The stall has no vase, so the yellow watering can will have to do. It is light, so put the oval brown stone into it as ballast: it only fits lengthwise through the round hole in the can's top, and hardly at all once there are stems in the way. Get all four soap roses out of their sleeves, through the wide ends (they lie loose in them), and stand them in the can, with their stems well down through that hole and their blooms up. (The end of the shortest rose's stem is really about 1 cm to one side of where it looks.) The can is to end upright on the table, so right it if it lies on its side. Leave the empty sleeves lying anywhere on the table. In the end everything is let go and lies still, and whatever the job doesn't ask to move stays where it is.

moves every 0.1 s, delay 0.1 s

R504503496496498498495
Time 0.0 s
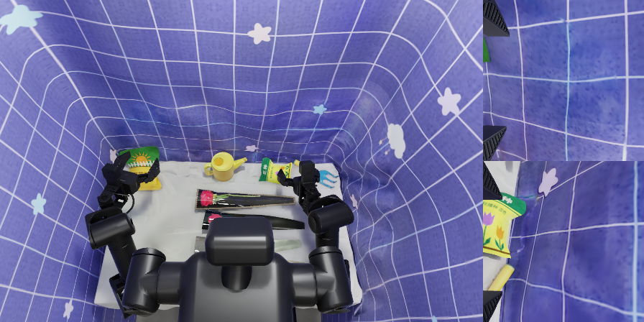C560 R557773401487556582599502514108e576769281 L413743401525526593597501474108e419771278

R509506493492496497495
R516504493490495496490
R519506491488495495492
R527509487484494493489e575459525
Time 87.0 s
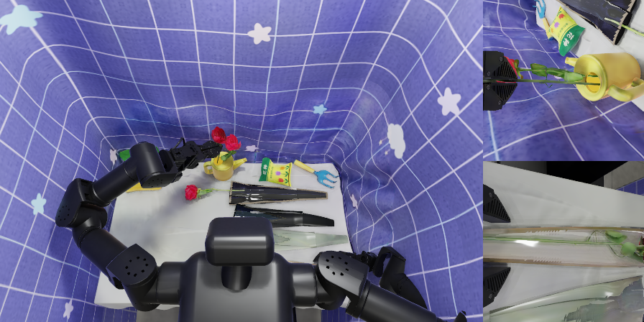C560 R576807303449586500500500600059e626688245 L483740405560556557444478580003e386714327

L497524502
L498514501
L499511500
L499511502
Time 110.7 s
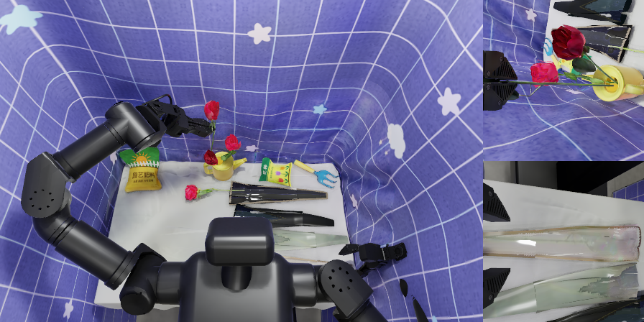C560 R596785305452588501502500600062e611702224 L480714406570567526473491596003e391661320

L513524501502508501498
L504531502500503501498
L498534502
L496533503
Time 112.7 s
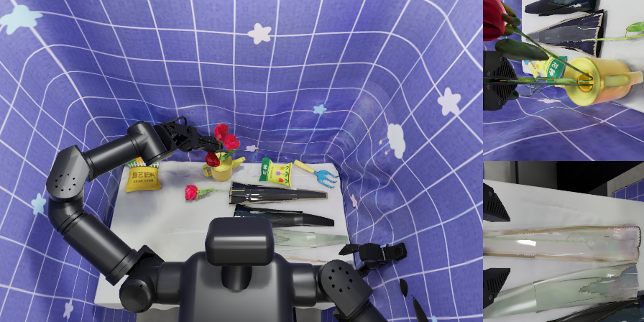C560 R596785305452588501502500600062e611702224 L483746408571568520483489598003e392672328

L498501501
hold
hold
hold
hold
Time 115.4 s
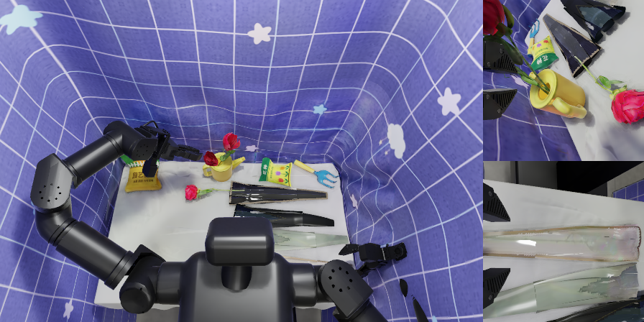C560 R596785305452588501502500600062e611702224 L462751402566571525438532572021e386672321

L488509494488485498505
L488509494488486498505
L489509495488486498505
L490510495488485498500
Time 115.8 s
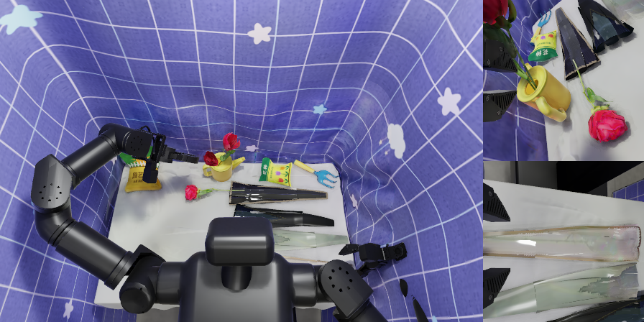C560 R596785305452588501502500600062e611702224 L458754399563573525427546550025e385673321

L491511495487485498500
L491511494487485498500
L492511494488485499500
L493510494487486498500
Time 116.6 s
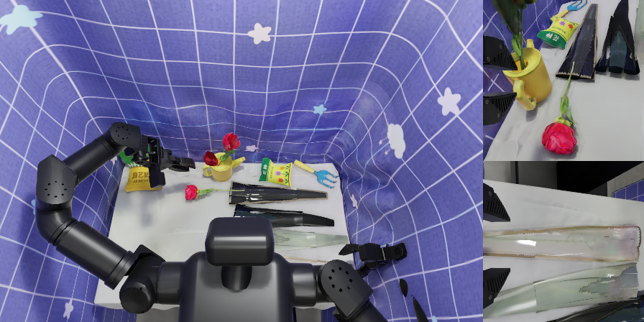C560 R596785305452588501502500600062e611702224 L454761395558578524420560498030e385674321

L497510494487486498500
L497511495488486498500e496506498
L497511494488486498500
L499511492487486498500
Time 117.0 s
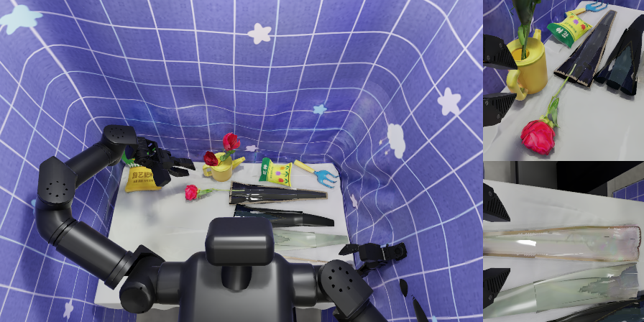C560 R596785305452588501502500600062e611702224 L453765393556580521427560466032e384675321

L499511493487486498500
L499510493487485498500
L499510493487485498505
L500510493487486498505
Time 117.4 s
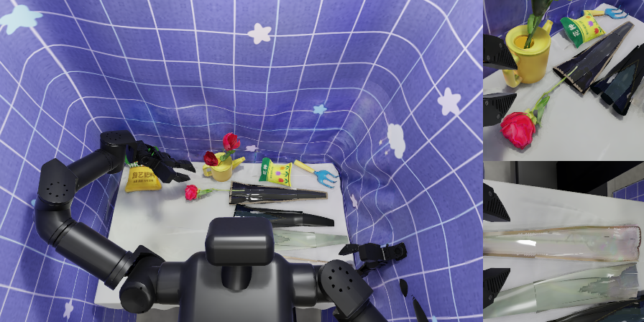C560 R596785305452588501502500600062e611702224 L453769390555582518440553440033e383677320

L501509494488486498505
L502510494488486498500
L502510494487486497500
L502509494487486498500
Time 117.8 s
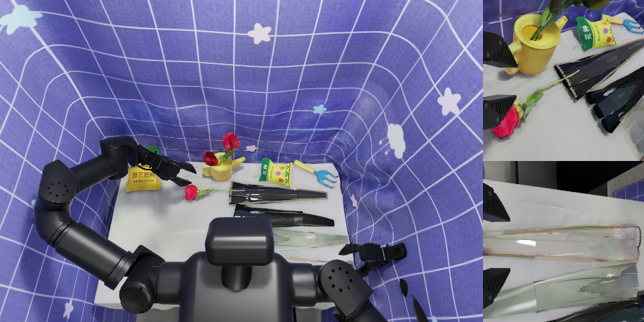C560 R596785305452588501502500600062e611702224 L453772389555582515458542420038e383677320

L502511494487486498500
L504510494488486498500e498506500
L503510494487486498500
L506508494487486497500
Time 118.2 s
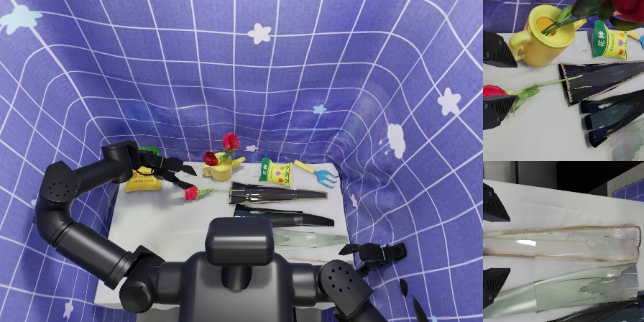C560 R596785305452588501502500600062e611702224 L454777387555583511479527406038e382679320

L504508495489488498505
L504507495490490498505
L503505497492491499500
L503506497493491499500
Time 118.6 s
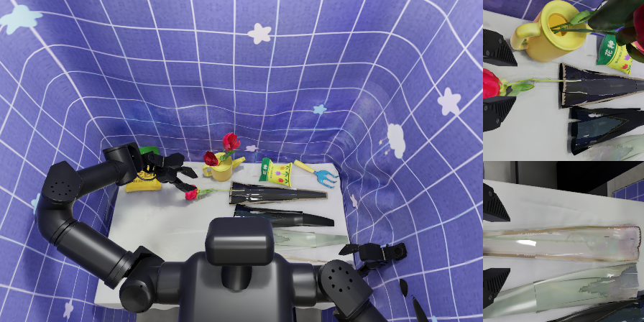C560 R596785305452588501502500600062e611702224 L455779385556582508497511401041e383680321

L504506497492490498500
L503506496492491498500
L502503498496496499500
hold
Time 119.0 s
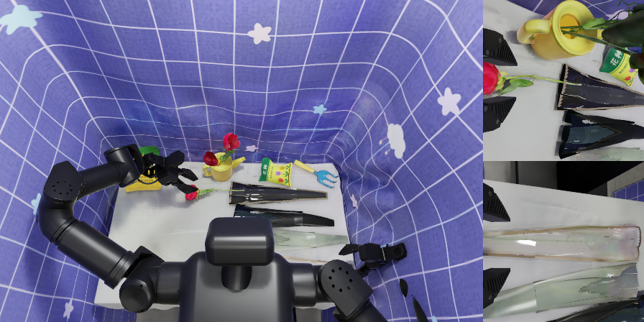C560 R596785305452588501502500600062e611702224 L456782384557582506510500401042e383680322

hold
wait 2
L509511502500500498500
L517522504500500497500
L520529503499500496500
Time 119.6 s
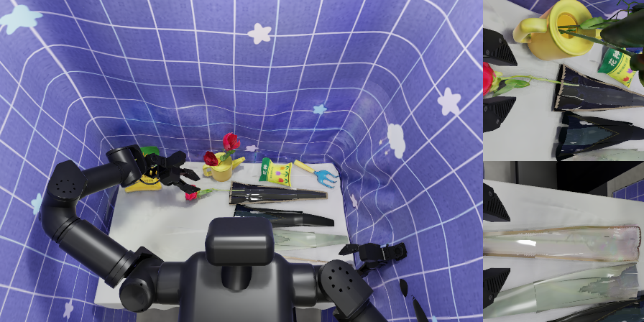C560 R596785305452588501502500600062e611702224 L459784385559581507511500401042e384682324

L521529504500500496500
L518527504500500496500
L510516501
L507514501500499499496
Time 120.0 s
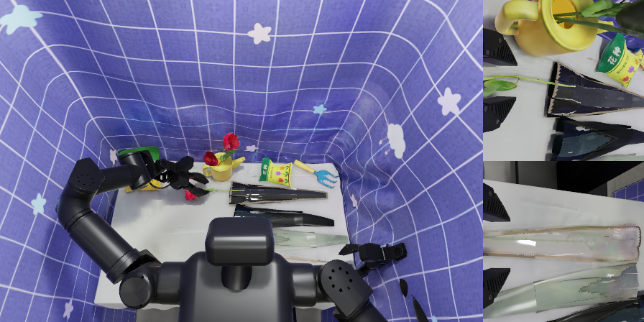C560 R596785305452588501502500600062e611702224 L467795386563577506510499401042e389690331

L510513503
L510514501
L507510501
L505508501
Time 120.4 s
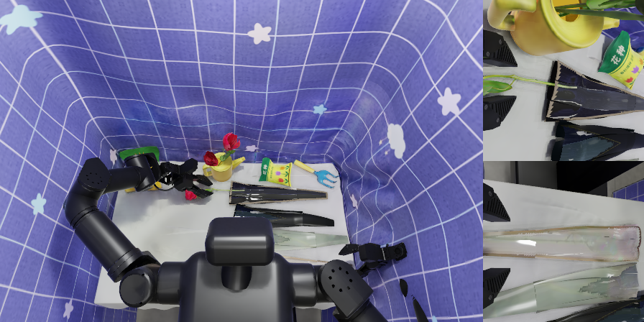C560 R596785305452588501502500600062e611702224 L470800387564577507511500401039e392693334

L505507501
L504507501
L504506501
L504506501
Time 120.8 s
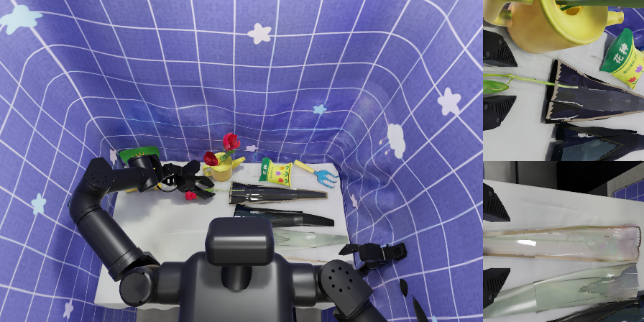C560 R596785305452588501502500600062e611702224 L472803387564577507511500401039e394695336

L504506501
L502504501
L501501501500500499461
L501499501500500499461
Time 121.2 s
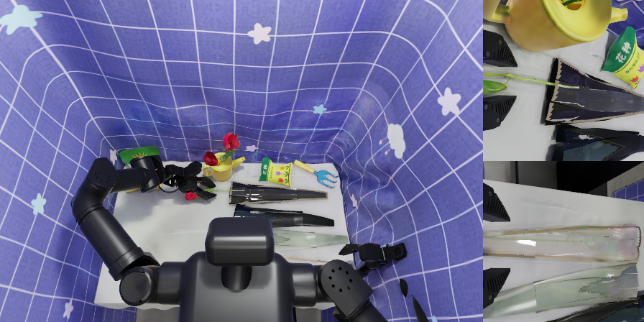C560 R596785305452588501502500600062e611702224 L474805387564577507511500401034e395697337

L500500500500500500472
L500500501500500500492
hold
hold
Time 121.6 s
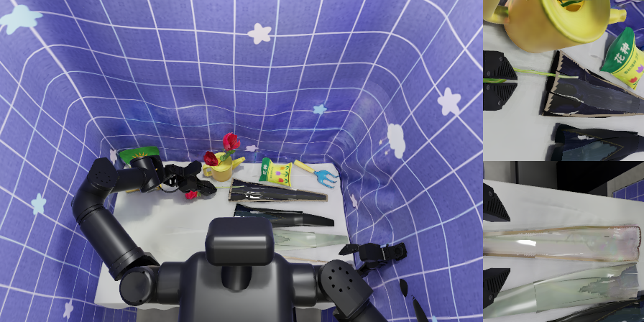C560 R596785305452588501502500600062e611702224 L474805388564576507511500401004e395697337

hold
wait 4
L485491499500500506498
L471483497499500511498
L459473498499500515498
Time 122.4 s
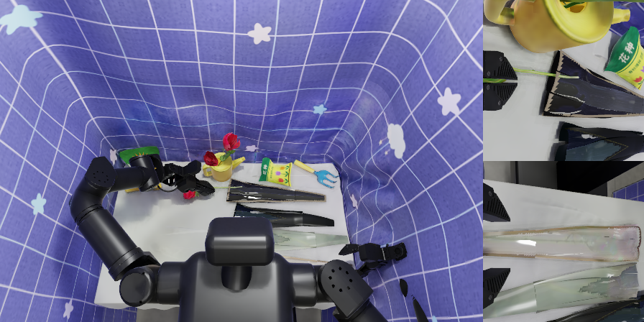C560 R596785305452588501502500600062e611702224 L470803387560580506511499401003e394693336

L454470497499500518498
L462467501504505515498
L472469501507509512498
L486476502509512508498
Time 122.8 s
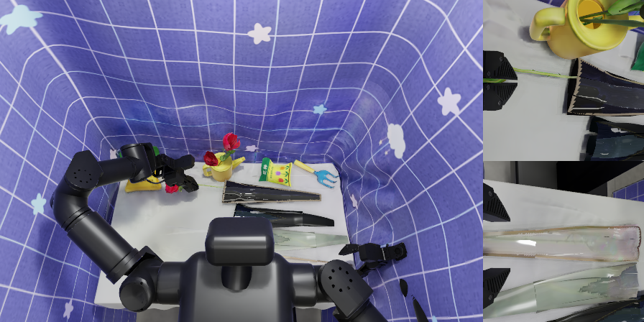C560 R596785305452588501502500600062e611702224 L453792386540591505506503400003e391678330

L499480503511515504498
L503483502510515502498e493495491
L503483503510515502498e492497491
L504482504511515501498
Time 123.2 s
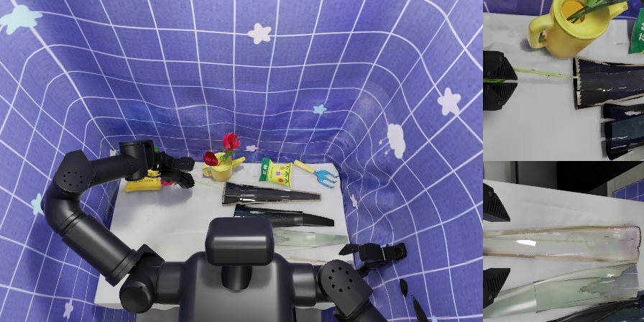C560 R596785305452588501502500600062e611702224 L451784387535593511484517403003e390672326

L505481504511516501498
L503482503510516502498
L503483503510515502498
L503483504511515501498
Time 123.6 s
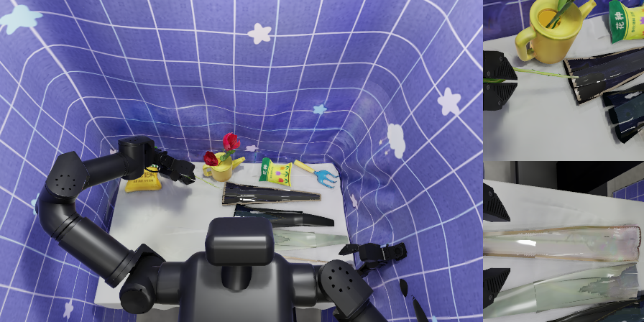C560 R596785305452588501502500600062e611702224 L453777389535592517461531413003e388670323

L502483504511515501498
L502483504510515502498
L503482504511515502498
L503482505511515502498
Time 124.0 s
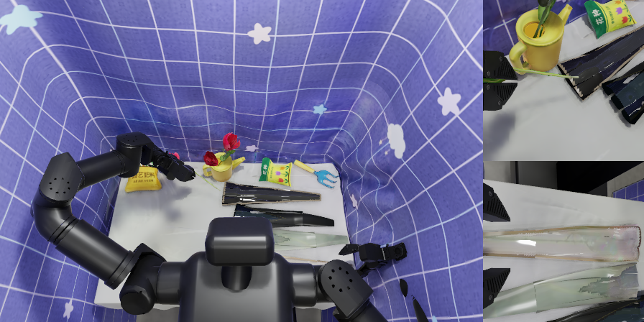C560 R596785305452588501502500600062e611702224 L454770390537590523441541431003e387668320

L504482504511515501498
L503483506511515501498e496501495
L503483507511515502498
L504483508511515502498
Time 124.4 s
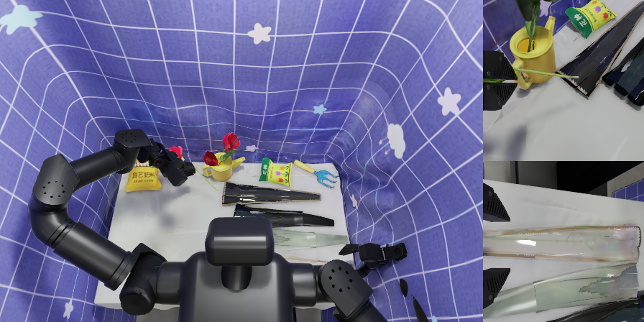C560 R596785305452588501502500600062e611702224 L455764392539588528426548453003e387666318

L504482507511515502498
L503483507511515502498
L503484507511516501498
L503484508510516502498
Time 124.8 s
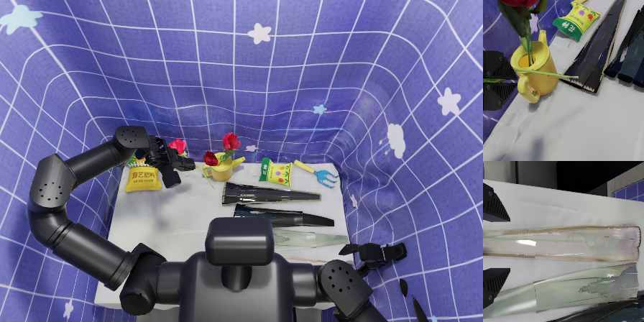C560 R596785305452588501502500600062e611702224 L456758394543585532416550480003e387665318

L503484509510515502498
L504485509511515502498e500501500
L503486508511515502498
L504486508510515501498
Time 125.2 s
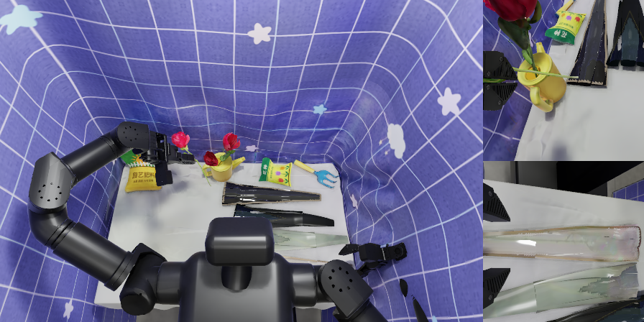C560 R596785305452588501502500600062e611702224 L456753397547582534412548505003e387665318

L504486508510515501498
L504487508511515502498
L504487508511516502498
L504487507510516502498
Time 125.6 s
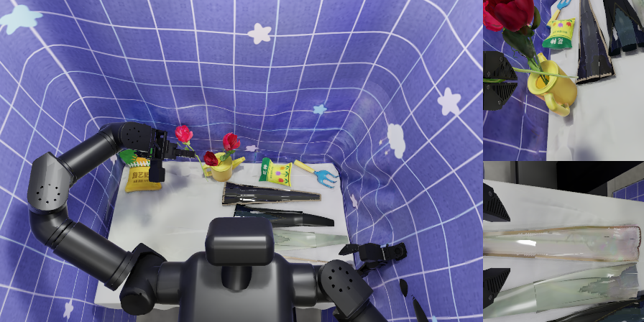C560 R596785305452588501502500600062e611702224 L458747401553578535416541536003e388664318

L504487507510515502498
L504487507510515502498
L504487507510515502498
L504487507510515502498
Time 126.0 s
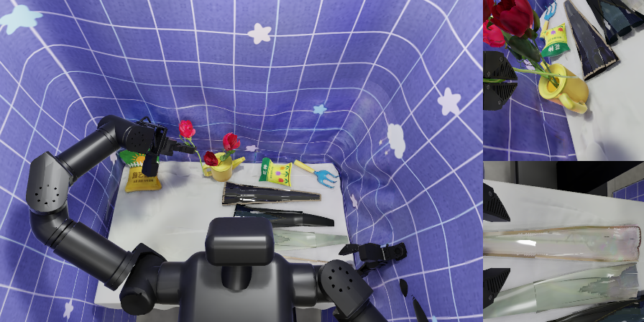C560 R596785305452588501502500600062e611702224 L459742404558575533426530560003e388664318

L504487507510516502498
L506488506510516502498
L508490505510515502498
L515494502510516502498
